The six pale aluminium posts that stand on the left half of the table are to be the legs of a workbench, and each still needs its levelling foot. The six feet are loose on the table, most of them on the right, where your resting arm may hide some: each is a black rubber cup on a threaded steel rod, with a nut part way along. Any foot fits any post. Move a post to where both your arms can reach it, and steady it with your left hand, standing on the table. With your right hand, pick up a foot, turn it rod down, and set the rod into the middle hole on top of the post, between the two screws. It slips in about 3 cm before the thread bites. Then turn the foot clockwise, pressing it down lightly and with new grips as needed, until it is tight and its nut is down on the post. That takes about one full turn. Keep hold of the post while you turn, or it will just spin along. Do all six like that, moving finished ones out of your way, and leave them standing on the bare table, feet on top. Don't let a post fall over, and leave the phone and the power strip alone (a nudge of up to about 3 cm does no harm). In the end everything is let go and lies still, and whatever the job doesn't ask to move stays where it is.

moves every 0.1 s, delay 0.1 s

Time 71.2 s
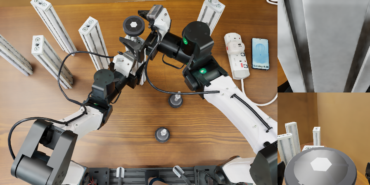C571 R488635348411501545545501589094 L495681347557520580582501442060

R499492473500445502500
R502493476500451501500
R504493479500457501500
R505492483502467502500
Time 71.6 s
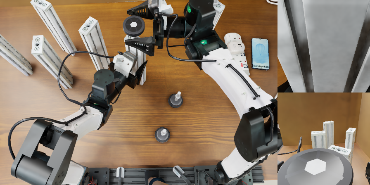C571 R485635346400500494494505600094 L495681347557520580582501442060

R506492486503476502500
R507494488502485501500
R507494491503491501500
R506494495504495502500
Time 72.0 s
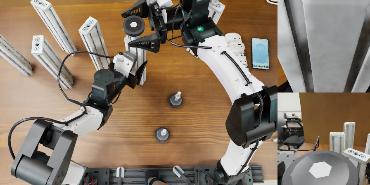C571 R485634344403499477477506597094 L495681347557520580582501442060

R506495497504497502500
R506496499502498501500
R504499499
R502499499
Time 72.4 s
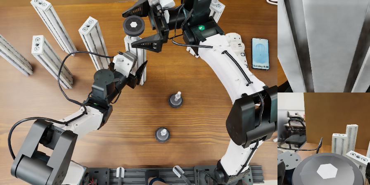C571 R486633343403499474474503597094 L495681347557520580582501442060

R501498499
hold
hold
hold
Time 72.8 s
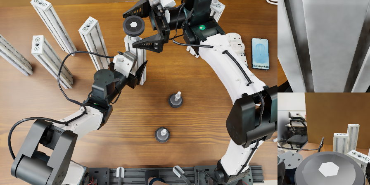C571 R487633343404499474474503596094 L495681347557520580582501442060

R500499501501500500460
R500499500501500500460
R500499500501500501472
R500500500501500501487
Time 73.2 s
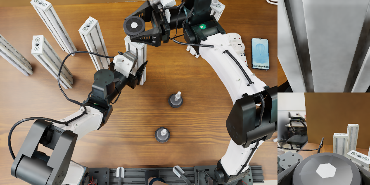C571 R487633343404499473473503596057 L495681347557520580581501442060

R499501500500500500488
R500501500499501500488
hold
R499502505500508500490
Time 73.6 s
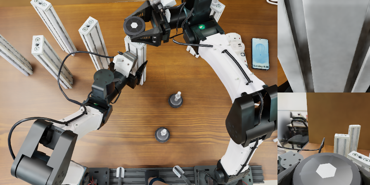C571 R487633343404498472472502596057 L495681347557520580581501442060

R497504510500515500490
R498504514500524500490
R499504518500531500490
R500504520499539500490
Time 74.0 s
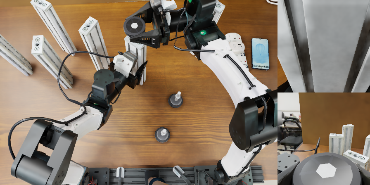C571 R487633343401498484483502599057 L495681347557520580581501442060

R502504521499544500490
R506504522499547500490
R509505523499549500490
R511504522499549500490
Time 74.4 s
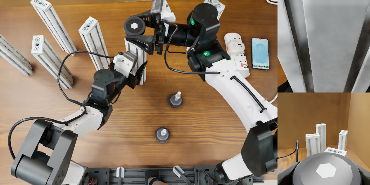C571 R487633345404498527527501596057 L495681347557520580581501442060

R514505521499550499490
R513505516499548499490
R513505512499545499490
R514505510499540499490
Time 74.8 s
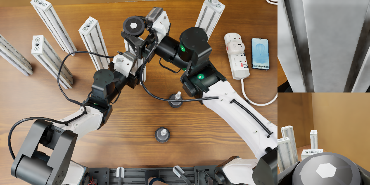C571 R488633348424499565565501576057 L495681347557519580582500442060

R514505508499534499490
R514505506499531499490
R515505505500529499490
R515505504500528499490
